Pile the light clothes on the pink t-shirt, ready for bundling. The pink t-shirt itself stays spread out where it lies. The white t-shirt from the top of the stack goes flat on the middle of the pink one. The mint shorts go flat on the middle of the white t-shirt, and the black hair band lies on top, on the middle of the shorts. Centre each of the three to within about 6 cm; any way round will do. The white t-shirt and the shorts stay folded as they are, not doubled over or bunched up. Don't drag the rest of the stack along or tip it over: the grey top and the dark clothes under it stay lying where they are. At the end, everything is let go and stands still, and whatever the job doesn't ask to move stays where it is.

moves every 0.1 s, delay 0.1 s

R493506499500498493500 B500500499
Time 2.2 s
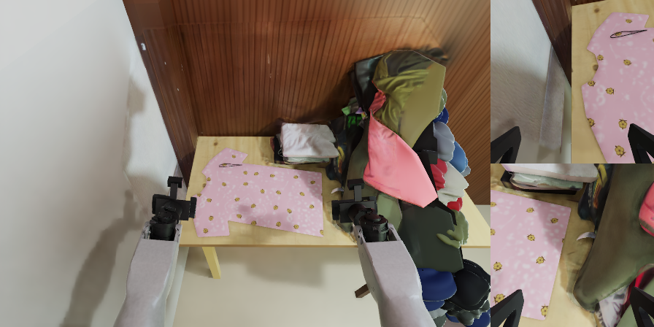C550 R586682357509562578599485501089e577652206 L438680359491559580599517498089e446652207 E500551

R484513498501495486500 L502498500
R476517497501493482495 L502498500
R479521495500493482495
R483519496500494482494
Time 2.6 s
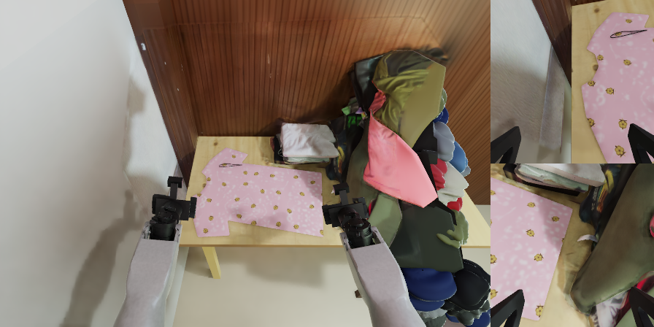C550 R579686356515559579594467507086e579652205 L438680359491559580599517498089e446652207 E500551

R482516497501494482500
R481516498501494482495
R479516498501494483500
R481515499501494483494
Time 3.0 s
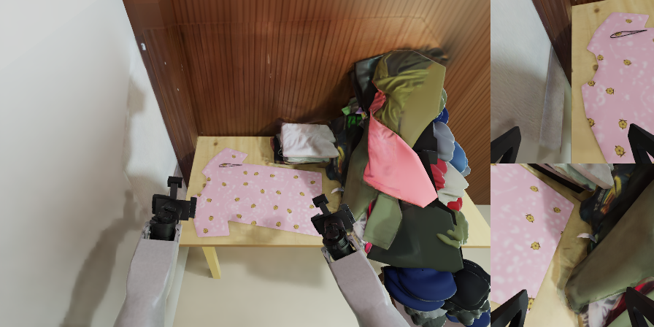C550 R572694354523554581582444514080e581651204 L438680359491559580599517498089e446652207 E500551

R481513500501494482500
R481514500501493482495
R481515500501494482500
R482515500501494482495e492501508
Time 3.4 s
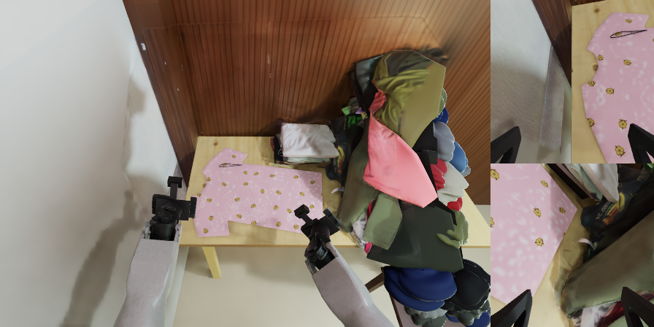C550 R565700352528547584564426520074e582651206 L438680359491559580599517498089e446652207 E500551

R481515499501494482500e490501508
R479515499501494483494
R475515499501494483500
R484507501501497489500
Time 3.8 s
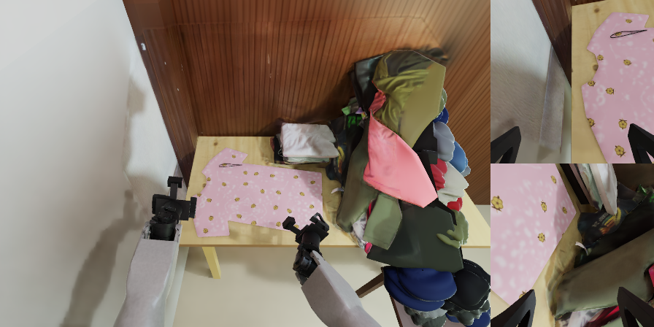C550 R559707351531538587541412524067e581651208 L438680359491559580599517498089e446652207 E500551

R489505502501497491500
R488505502501497489500
R485507502501496489500e485501505
R491506501500498493500e484502501
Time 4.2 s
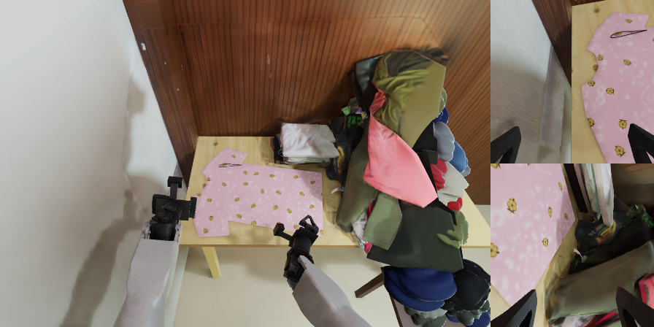C550 R554710351532532589526407524066e579652211 L438680359491559580599517498089e446652207 E500551

R491504501500499496494
R486505498500498496494
R487504499501497494500
R491505500501498494500
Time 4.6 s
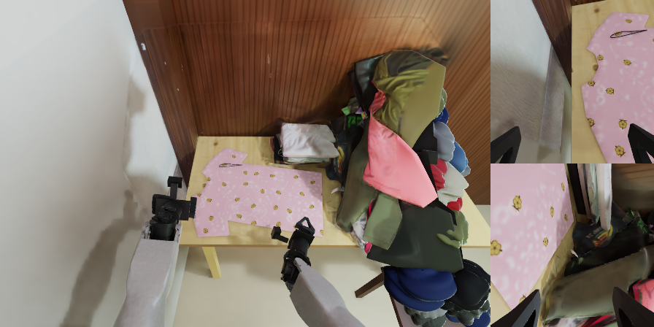C550 R552712350533530590518405525060e576652211 L438680359491559580599517498089e446652207 E500551

R492503502501498494500e487501501
R491501503501498494500e485501501
R489502501
R489501499
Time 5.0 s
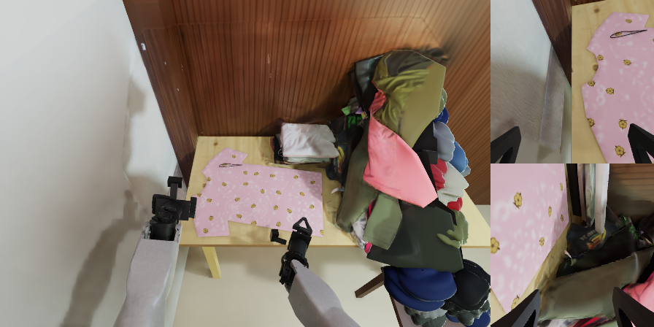C550 R551713351533526591509403524060e573652212 L438680359491559580599517498089e446652207 E500551

R494500500
R496499501
R496499501
R496499501
R497499501
R498499501
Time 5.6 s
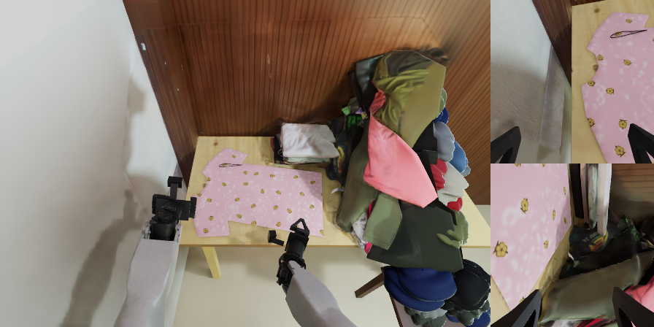C550 R550714350533526591509404525060e572652212 L438680359491559580599517498089e446652207 E500551

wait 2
B505500500
B510501500
B515501500
B519502500
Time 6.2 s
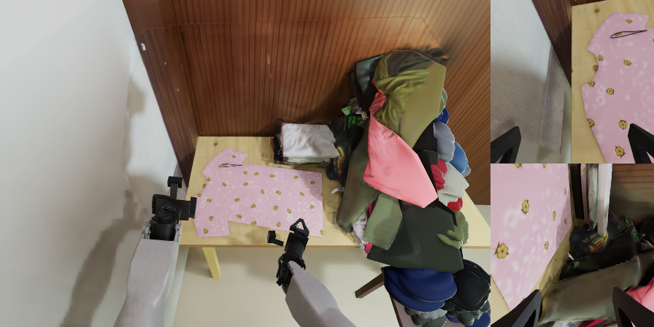C550 R549714351533526591509404525060e572652212 L438680360491559580599517498089e446652207 E500551

B520502500
B520503500
B520503500
B520503500
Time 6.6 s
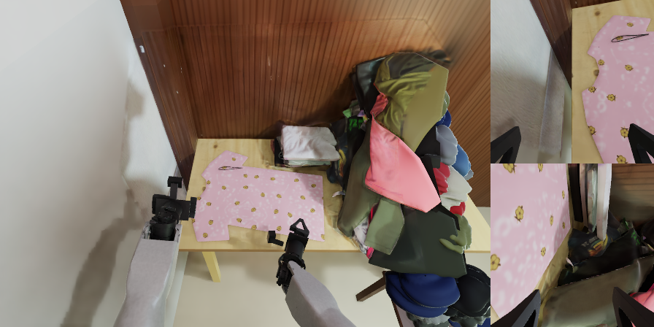C550 R551716357533526591509404525060e573654219 L440682367491559580599517498089e448653214 E500551

B520503500
B520503500
B520503500
B520503500
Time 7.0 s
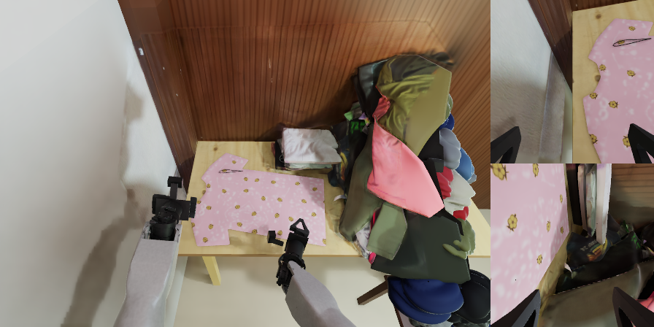C550 R552715357532526591509404525060e575653219 L441681366491559580599517499089e450653213 E500551

B520503500
B521503500
B521503500
B521504500
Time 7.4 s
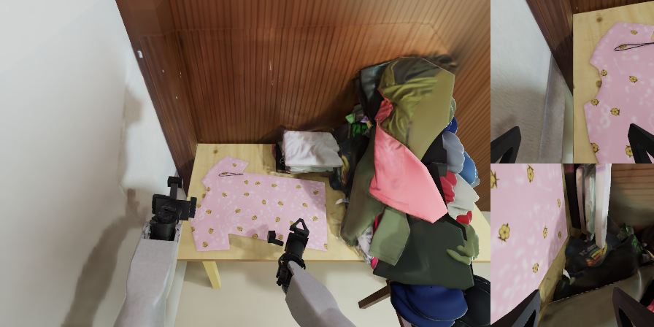C550 R551714355533526591509404525060e574652217 L440680365491559580599517498089e448651212 E500551

B520504500
B520504500
B520503500
B520503500
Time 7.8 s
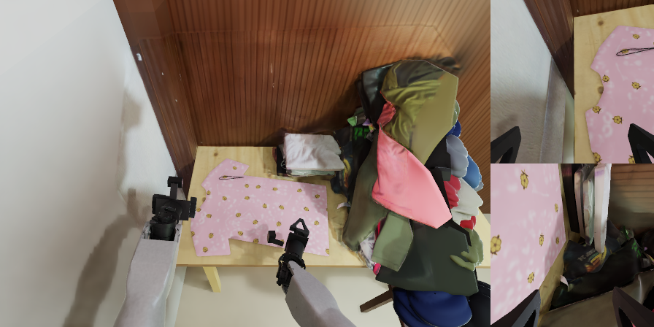C550 R554715353533526591509404525060e576653214 L443681362491559580599517498089e450653210 E500551

B520503500
B520503500
B520503500
B520503500
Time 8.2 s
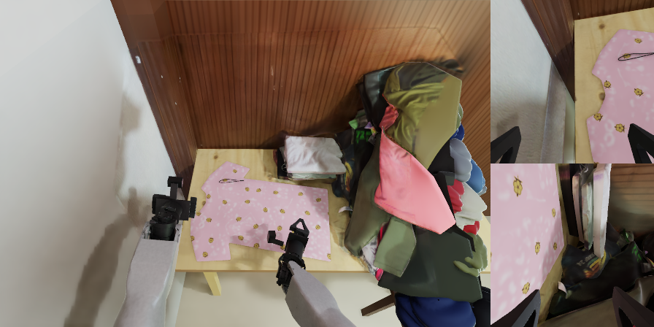C550 R553720355532526591509404525060e576658217 L442686364491559580599517499089e450658212 E500551

B521503500
B521503500
B521503500
B520503500
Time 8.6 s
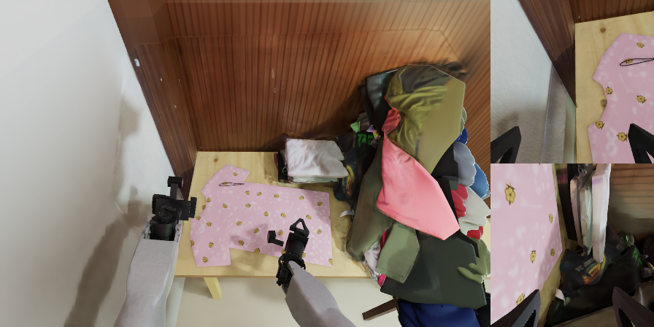C550 R551716353532526591509404525060e574654215 L440682362491559580599517499089e448654210 E500551

B520503500
B520503500
B520503500
B520503500
